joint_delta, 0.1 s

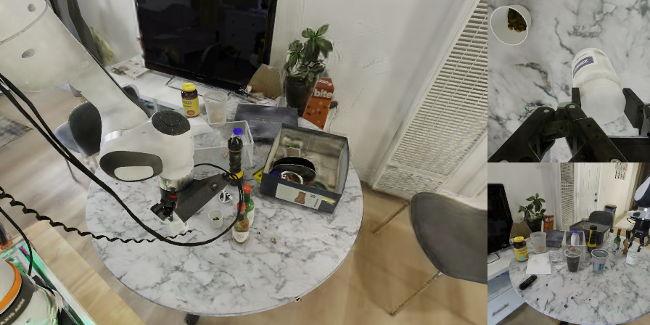R joints -23 5 12 -156 29 158 -126, 374 -65 137, 0 18 -98, -100 5 1, 46. Camera 128 -468 762, 59 41 -70, 59 -81 2

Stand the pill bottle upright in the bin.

R522458504538460432620460
